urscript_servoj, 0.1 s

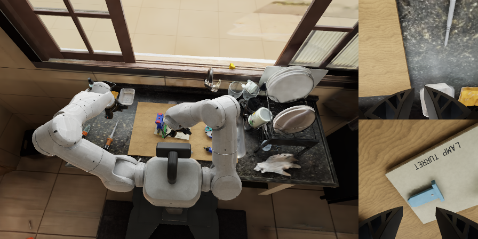R joints 49 -97 -52 -113 54 18 38, 348 -34 104, 22 -17 -96, 60 80 0, 35. L joints 98 58 -80 -114 37 -39 2, 395 337 210, 28 -4 -96, 11 99 -1, 20. Camera -178 -25 1209, 47 2 -88, 6 -100 1
servoj([0.8638, -1.6957, -0.9157, -1.9710, 0.9418, 0.3206, 0.6587]) # right
rq_move(155) # right
servoj([1.7158, 1.0174, -1.3903, -1.9872, 0.6543, -0.6834, 0.0411]) # left
rq_move(198) # left

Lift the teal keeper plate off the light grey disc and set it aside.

servoj([0.8851, -1.6884, -0.9588, -1.9773, 0.8090, 0.1716, 0.6948]) # right
rq_move(141) # right
servoj([1.7165, 1.0207, -1.3888, -1.9872, 0.6540, -0.6816, 0.0444]) # left
rq_move(199) # left
